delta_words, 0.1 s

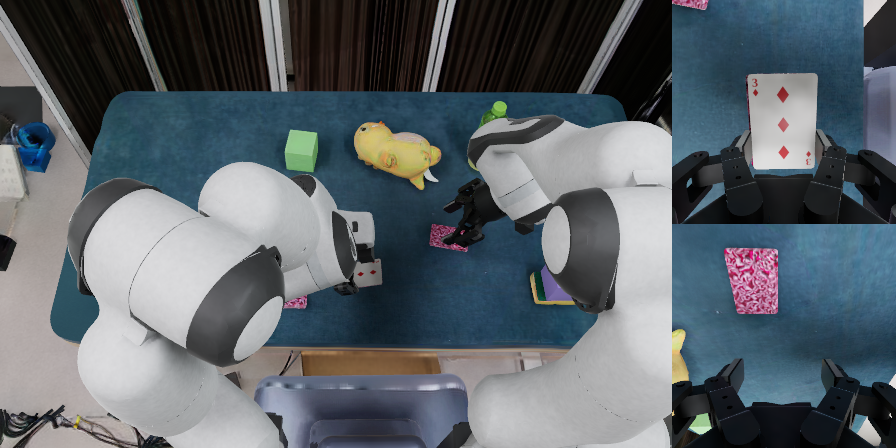R 236 1036 601, -54 84 7, -17 -3 -99, 70. L 32 1058 495, 29 96 1, 2 0 -100, 53. Camera 1151, 0 87 50, 100 0 0

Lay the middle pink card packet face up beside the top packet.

R right 19 down 24 away 12 tipnear 1 cw 1 tipright 8 open 1 L down 20 near 3 tipleft 10 close 13
